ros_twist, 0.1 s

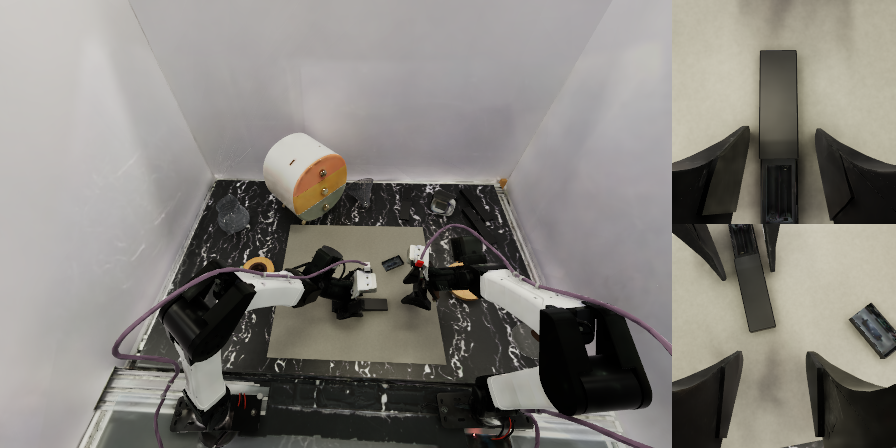R 272 -160 84, 20 84 -50, 97 -23 -1, 56. L 257 -40 30, -1 -81 -58, -100 0 1, 56. Camera -81 8 817, 62 2 -78, -1 -100 -3

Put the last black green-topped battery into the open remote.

right_twist: {linear: {x: 0.000, y: 0.000, z: 0.000}, angular: {x: 0.00, y: 0.00, z: 0.00}}
right_gripper: {position: 0.056}
left_twist: {linear: {x: 0.007, y: 0.002, z: 0.012}, angular: {x: -0.02, y: -0.02, z: 0.00}}
left_gripper: {position: 0.056}
